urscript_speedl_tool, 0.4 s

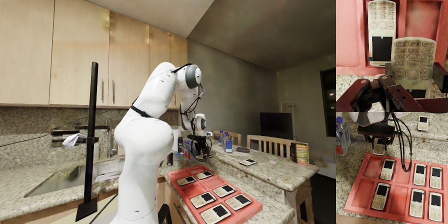R 276 325 791, 1 100 -1, -41 2 91, 55. Camera 467, 0 -5 100, 100 1 0

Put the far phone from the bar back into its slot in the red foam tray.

speedl(in_tool([0.053, 0.059, 0.136, 0.01, -0.01, 0.00]), a=5)
rq_move(139)
